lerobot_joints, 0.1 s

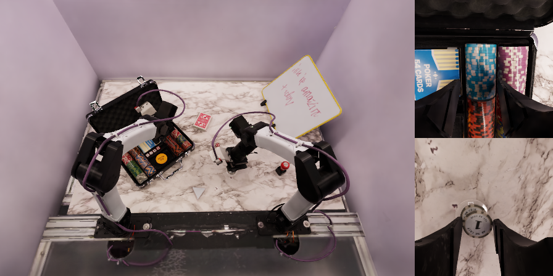R joints 29 94 59 -50 -29 -82, 230 -115 44, -17 47 -86, 93 37 2, 39. L joints -26 102 66 -27 -30 -62, 389 187 54, 56 29 -77, 63 -76 18, 47. Camera -135 12 889, 51 -3 -86, -2 -100 2
{"right_j1.pos": 28.8, "right_j2.pos": 94.4, "right_j3.pos": 59.4, "right_j4.pos": -49.6, "right_j5.pos": -29.2, "right_j6.pos": -82.1, "right_grip.pos": 47, "left_j1.pos": -25.6, "left_j2.pos": 102.5, "left_j3.pos": 66.4, "left_j4.pos": -27.1, "left_j5.pos": -29.6, "left_j6.pos": -61.9, "left_grip.pos": 57}

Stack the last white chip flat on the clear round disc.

{"right_j1.pos": 29.7, "right_j2.pos": 95.3, "right_j3.pos": 57.5, "right_j4.pos": -47.4, "right_j5.pos": -27.7, "right_j6.pos": -80.9, "right_grip.pos": 34, "left_j1.pos": -25.5, "left_j2.pos": 102.8, "left_j3.pos": 66.7, "left_j4.pos": -25.6, "left_j5.pos": -30.9, "left_j6.pos": -62.3, "left_grip.pos": 66}
